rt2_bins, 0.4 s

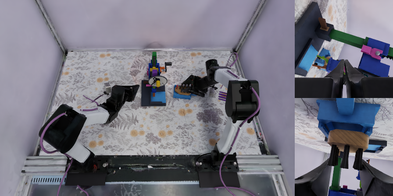R 404 -193 73, 21 48 -85, -97 18 -14, 46. L 369 77 136, 88 -30 -35, 36 -3 93, 2. Camera -192 20 958, 51 0 -86, -1 -100 0

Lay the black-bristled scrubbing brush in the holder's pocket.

0 128 128 128 128 128 128 152 128 128 128 128 128 128 250
